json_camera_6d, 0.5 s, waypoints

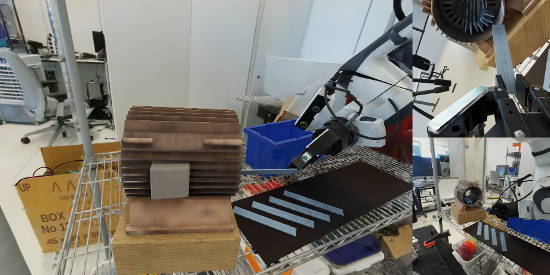R 198 63 445, -81 44 -38, -10 55 83, 22. Camera 365, 7 -91 -42
{"arm": {"position": [0.198, 0.063, 0.445], "rotation": [-0.576, -0.711, 0.405, -0.096, 0.550, 0.830], "gripper": 0.022}}

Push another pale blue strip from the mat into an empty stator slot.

{"arm": {"position": [0.197, 0.048, 0.436], "rotation": [-0.564, -0.711, 0.420, -0.124, 0.575, 0.808], "gripper": 0.000}}
